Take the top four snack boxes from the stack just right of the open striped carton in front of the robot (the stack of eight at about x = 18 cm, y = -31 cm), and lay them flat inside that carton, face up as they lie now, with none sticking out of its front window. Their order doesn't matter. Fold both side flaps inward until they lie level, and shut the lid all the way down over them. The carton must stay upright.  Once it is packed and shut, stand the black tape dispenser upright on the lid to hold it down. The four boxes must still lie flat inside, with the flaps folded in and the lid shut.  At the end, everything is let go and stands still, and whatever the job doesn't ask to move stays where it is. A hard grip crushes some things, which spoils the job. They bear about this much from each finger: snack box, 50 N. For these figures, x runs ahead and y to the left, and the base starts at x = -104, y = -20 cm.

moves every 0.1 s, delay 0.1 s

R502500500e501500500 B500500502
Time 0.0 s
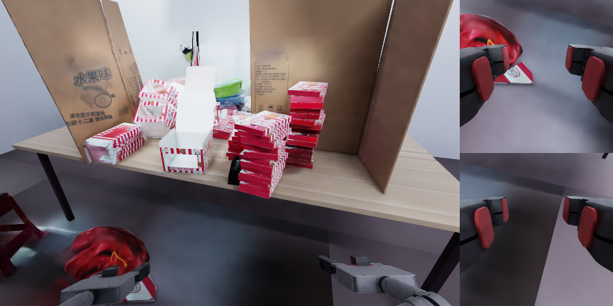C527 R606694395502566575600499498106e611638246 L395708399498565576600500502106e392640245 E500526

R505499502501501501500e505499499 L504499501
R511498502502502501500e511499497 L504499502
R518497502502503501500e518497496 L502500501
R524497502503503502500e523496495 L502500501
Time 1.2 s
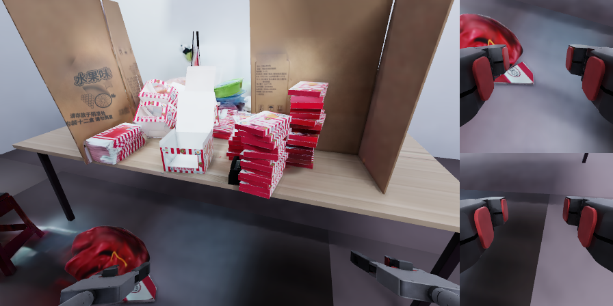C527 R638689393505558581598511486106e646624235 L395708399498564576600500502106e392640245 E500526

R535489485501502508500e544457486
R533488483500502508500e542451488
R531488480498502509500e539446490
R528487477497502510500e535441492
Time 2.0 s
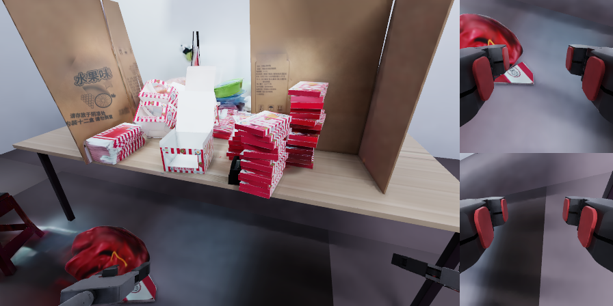C527 R662678375494563577590537477106e676578227 L395708399498564576600500502106e392640245 E500526

R518481471491505510500e505430508
R516479471491506510500e499432511
R514477473490507510500e493433514
R513474475490508510500e487436517
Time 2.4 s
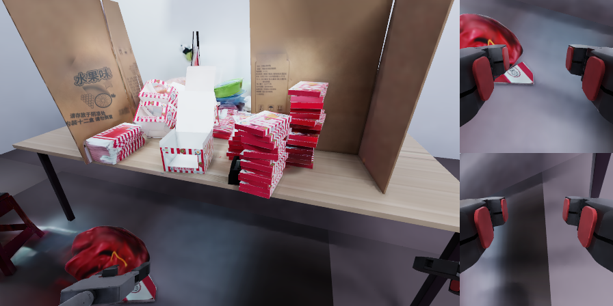C527 R669670363489571569581547465106e677549231 L395708399498564576600500502106e392640245 E500526

R507476476489507508500e482440520
R506475478489509508500e478445521
R503474481490509507500e474449522
R501474483491509507500e471455522
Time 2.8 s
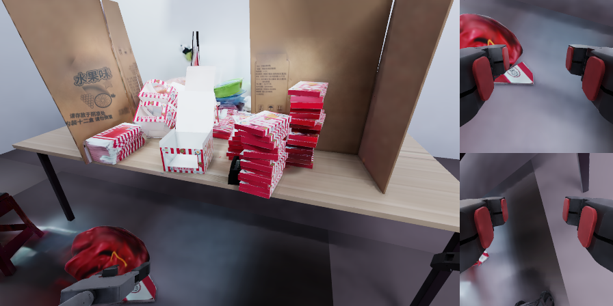C527 R671659353487580559570550448106e670525239 L395708399498564576600500502106e392640245 E500526

R498474486491509506500e469460522
R496475489492509505500e469465521
R495477491493508504500e469471520
R494479492493507504500e470476519
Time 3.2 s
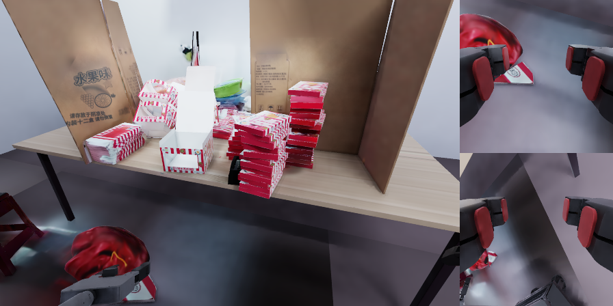C527 R670649348487585550558548434106e657508249 L395708399498564576600500502106e392640245 E500526

R494481494494507503500e472480517
R494484496495506502500e475484514
R494486497496505502500e479488512
R495489498497504502500e483491509
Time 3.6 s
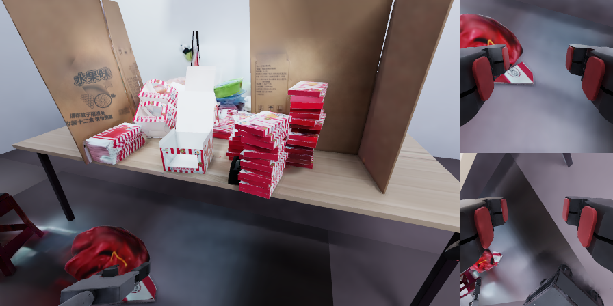C527 R666642345487589544550544425106e646500255 L395708399498564576600500502106e392640245 E500526

R497492499498504501500e488494506
R498496499e493497503
Re498499501
R502499501
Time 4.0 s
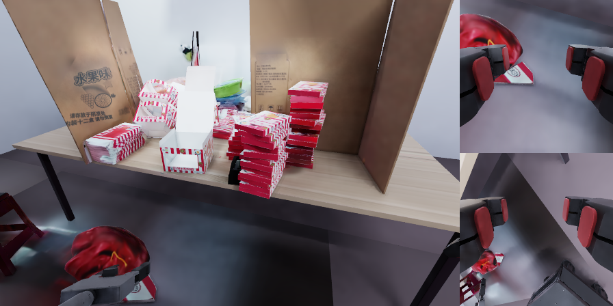C527 R664639344487590542546543422106e641498258 L395708399498564576600500502106e392640245 E500526

R502499501
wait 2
R500496505500499499500e498500503
R496483519501494496500e489496507
R488466536501488492500e478492513
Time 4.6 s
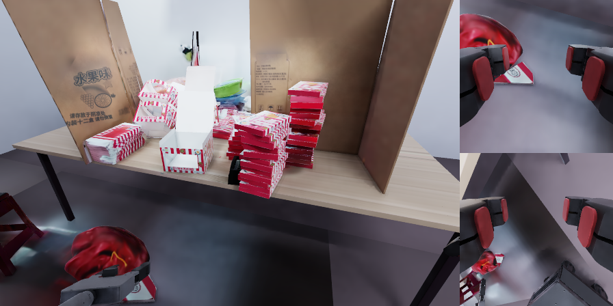C527 R665639345488590542546543422106e641498258 L395708399498564576600500502106e392640245 E500526

R475452550502483488500e467489518
R457444559502479486500e457488521
R436442563501476484500e450491524
R415444561500474483500e444494525
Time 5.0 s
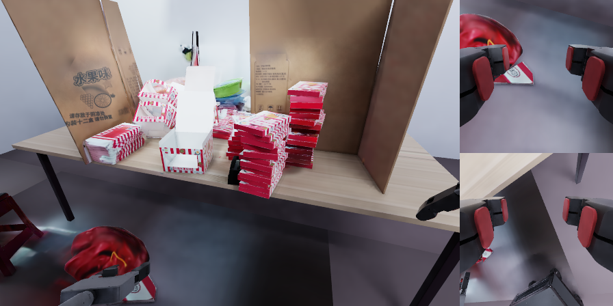C527 R651617368493591542573533440106e625493266 L395708399498564576600500502106e392640245 E500526

R395452553499472483500e439499524
R379461541499473484500e438504522
R370472526499474485500e438508517
R369481512499476487500e441511514
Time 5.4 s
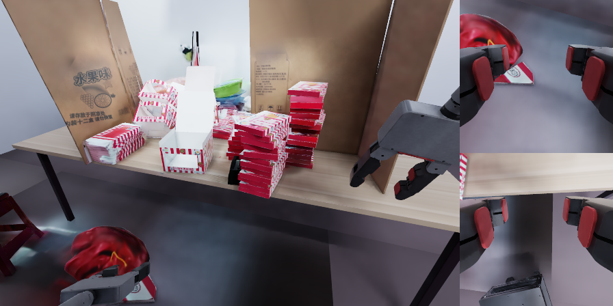C527 R605597389498592540595513473106e601493276 L395708399498565576600500502106e392640245 E500526

R376490499499480490500e447514510
R389496489500483493500e455514506
R409499484500486495500e463512502
R433500485499491497500e473511502
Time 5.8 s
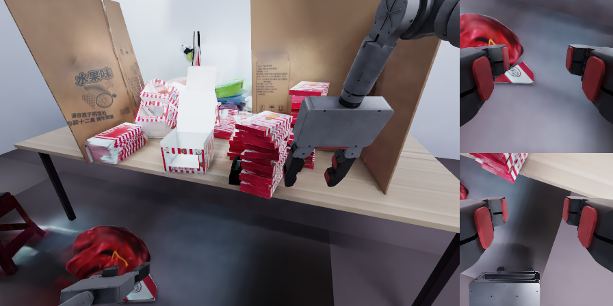C527 R555593389499592540600501502106e580498280 L395708399498565576600500503106e392640245 E500526

R461501489499495499500e484508502
R486501495e494502499
R498500499
hold
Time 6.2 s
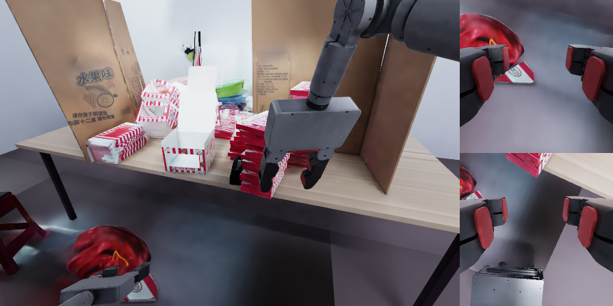C527 R541593385497592539600499508106e574502281 L395709399498565576600500503106e393640245 E500526

hold
hold
L496499500501501502500e497500498
L486494500503504506500e488499492
L473486501506509511500e476498486
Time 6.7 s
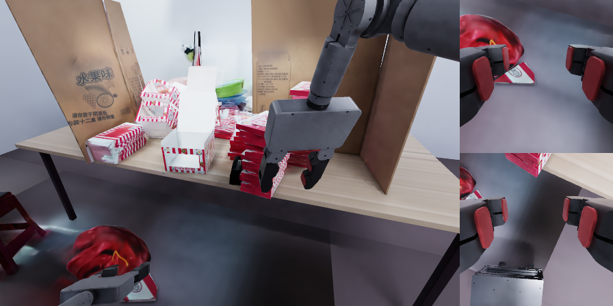C527 R541593385497592539600499508106e574501281 L394708399498564577600502501106e390639244 E500526

L466477501509513517500e465495479
L465468500511517522500e457490475
L472460498512521525500e451485473
L483452495513524527500e448479473
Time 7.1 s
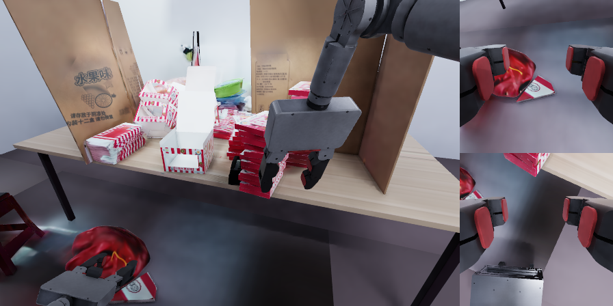C527 R541593385497592539600499508106e574501281 L381696399500552585594529482106e376636236 E500526

L499447491514526528500e447473474
L517447487515528527500e449468478
L532450481514530526500e453465483
L543454476513529524500e458464488
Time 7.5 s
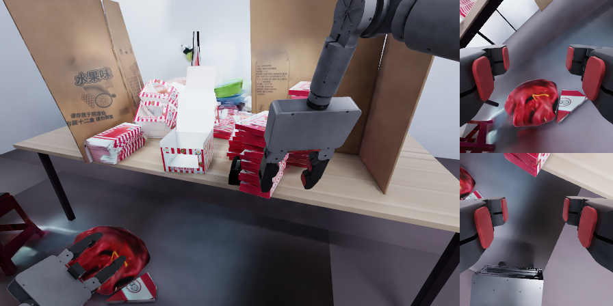C527 R541593385497592539600499508106e574501281 L383674396517536591562568461106e355625226 E500526

L547461474512526519500e467468493
L546471473510523516500e474472497
L538479476508517511500e480478499
L523488485505510505500e489487500
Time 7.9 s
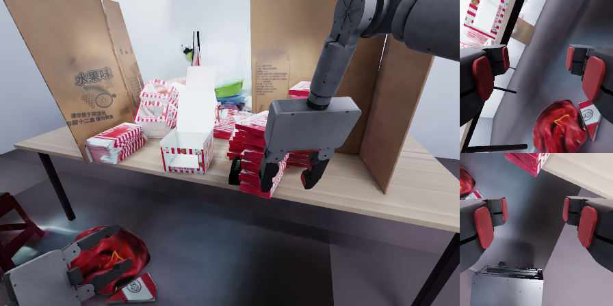C527 R541593385497592539600499508106e574501281 L402659385541529586526587458106e341612224 E500526

L508497494501504501500e496495501
hold
hold
hold
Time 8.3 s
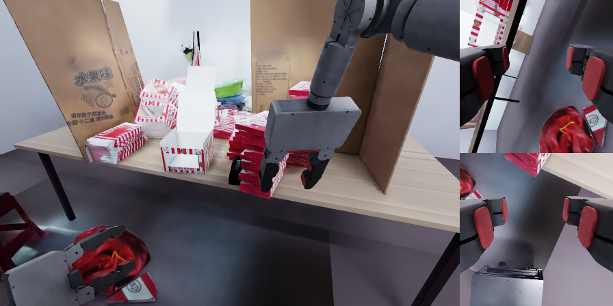C527 R541593385497592539600499508106e574501281 L406656382546528584521589459106e339609224 E500526

hold
L497498500501501502500e499498500
L491493502505503509500e494492502
L483486503509507518500e487483505
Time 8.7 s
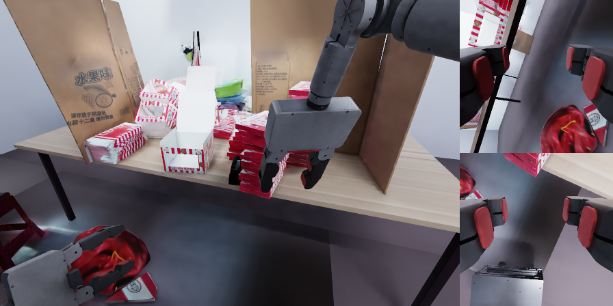C527 R541593385497592539600499508106e574501281 L405656383546529584517590460106e338608224 E500526

L479478503513512525500e481474508
L479472502517517533500e478466512
L483468500519521539500e477459516
L489469497520526544500e478453521
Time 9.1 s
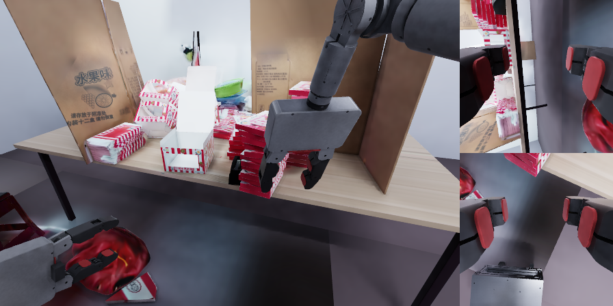C527 R541593385497592539600499508106e573501281 L396645384550530581473594481106e331596228 E500526

L496471493520530548500e481449526
L500474490520534550500e485446530
L503480487518537550500e490445535
L503483486517538549500e496446538
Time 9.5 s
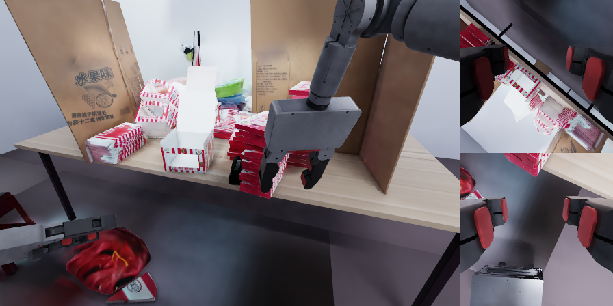C527 R541593385497592539600499508106e573501281 L394633382558547567421553531106e324575239 E500526

L502485486515538548500e503449539
L502488486513538546500e508453541
L500487489511537543500e513458542
L499483493510534538500e517463540
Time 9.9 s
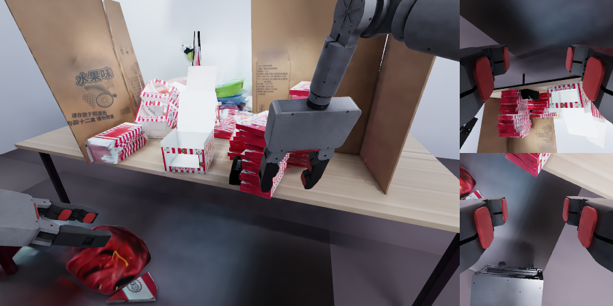C527 R541593385498592539600499508106e574501281 L395626376549572549439488579106e325555256 E500526

L502481497509531533500e519470537
L503481497507527529500e520475534
L504485498505522524500e520480530
L504486499504518518500e518485524
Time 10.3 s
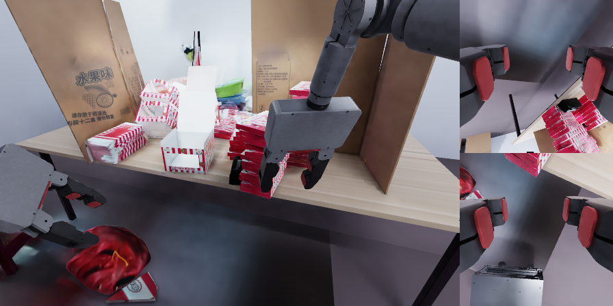C527 R541593385498592539600499508106e574501281 L397618375532585541490460591106e332542270 E500526

L503490499502513513500e514490518
L502494500501507508500e509495512
L500498500500502503500e504498505
hold
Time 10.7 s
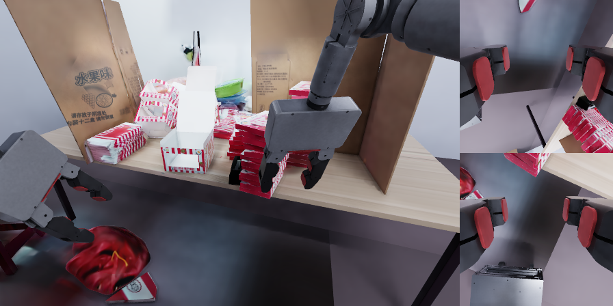C527 R541593385498592539600499508106e574501281 L399614375525589539512457590106e338538277 E500526

hold
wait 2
R501495501500500500460 L500497499500501501500
R501489502500501500460 L502494497
R501487502500501500460 L503492497499501502500
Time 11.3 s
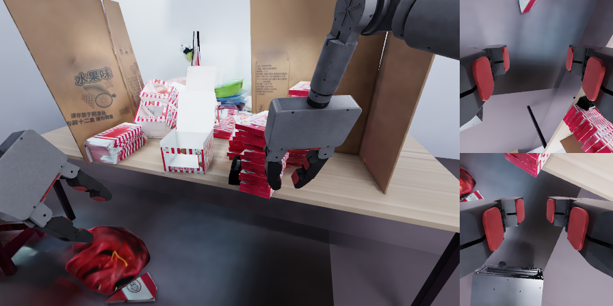C527 R541591385497592539600499508060e574502281 L398614374524589538512458590106e338538277 E500526

R502488501499501500460 L502491497498501502500
R501487501499501500496 L502491497
R502488501499501500473 L502492497499501501500
R502488501 L503492496498501502500
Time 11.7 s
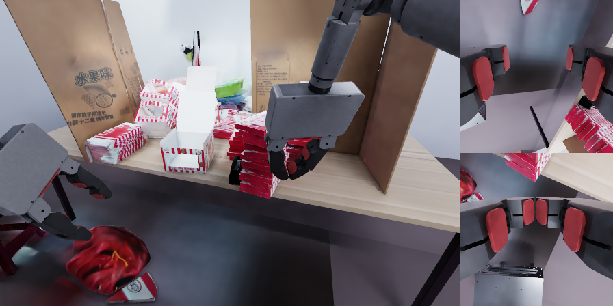C527 R542585386498592538600499507003e574505286 L399610373523590537514460590106e340534279 E500526

R502488501 L503492496
R501488501 L502492497499501501500
R502489501 L502492497499502502500
R502488501499501500499 L503492497
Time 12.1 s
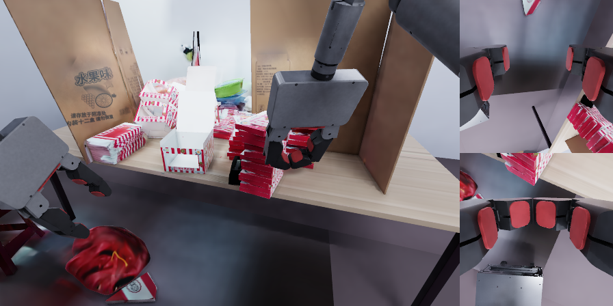C527 R542579387498592539600500507001e574511292 L400606371521591534517462591106e343531281 E500526

R502488502 L503491497499501502500
R501485501499502500499 L502490497498501502500
R501484502 L502490497
R502486502e497483502 L502490497499501501500e500482502
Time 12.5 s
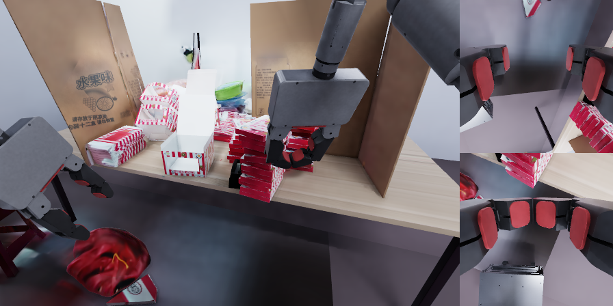C527 R544579386498592538600500505001e575514293 L403607368519592533519464591106e346530279 E500526

R502485502 L502489496499501501500
R501485502499501500499 L502490497498501502500
R501485502e498481502 L502491497e502480504
R502484503e498477502 L503490497499501502500e500478503
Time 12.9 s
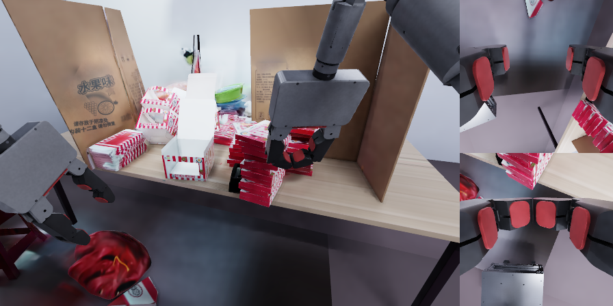C526 R543579388498593538600500504001e572514296 L402609369518594530522466592106e345529284 E500526

R502484503 L503490496499501501500
R501485502499501499499 L502490497499501501500
R501486502e498481501 L502491497498501502500e502481504
R501484502e499477502 L502489497e502477504
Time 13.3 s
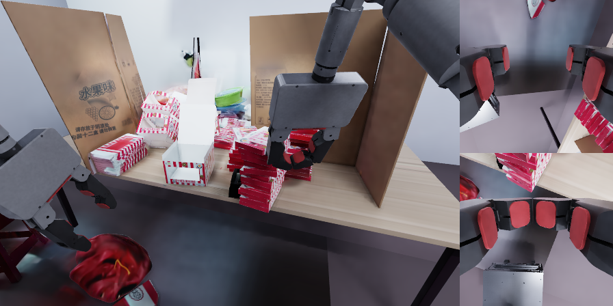C527 R543581391499593538600500504001e571516298 L402614368516595528523468592106e346531285 E500526

R501484502499501500499 L502490497499501502500
R501485502 L502490497499502502500
R501484502499501500499 L502490497
R502485502e500480502 L502491497499501501500e501481503
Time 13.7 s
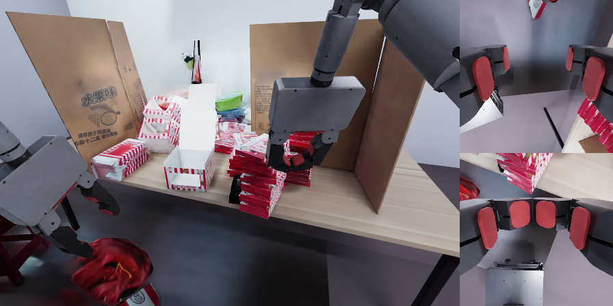C527 R544583392499593537600500502001e570516299 L403619369515595527527470592106e346530289 E500526

R502484502498501500499 L502490497498501502500
R501484502 L502490497
R501485502 L503490497499501501500
R501484503500501500499 L503490497499501502500
